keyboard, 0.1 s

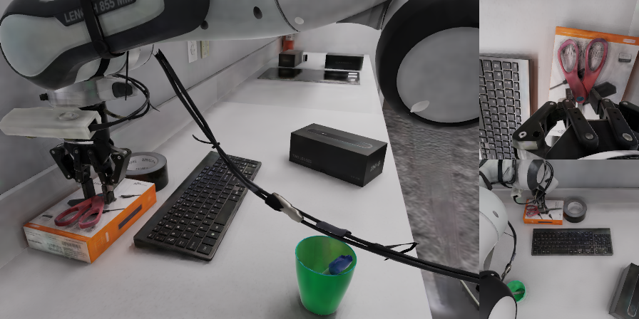R -247 317 538, 1 100 0, -98 1 20, 29. Camera 380, 0 42 91, 100 0 0

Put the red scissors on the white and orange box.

> f1 x29
